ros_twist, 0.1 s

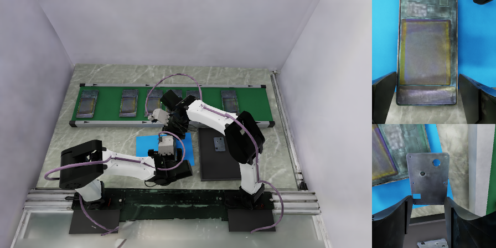R 282 -19 60, 7 26 -96, 98 -19 2, 44. L 163 34 37, 77 1 -64, 4 -100 4, 80. Camera -181 -15 962, 49 -3 -87, -1 -100 3

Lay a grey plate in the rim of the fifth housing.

right_twist: {linear: {x: 0.006, y: 0.059, z: 0.000}, angular: {x: 0.01, y: -0.02, z: 0.28}}
right_gripper: {position: 0.037}
left_twist: {linear: {x: -0.001, y: -0.004, z: 0.001}, angular: {x: -0.03, y: 0.01, z: -0.03}}
left_gripper: {position: 0.062}
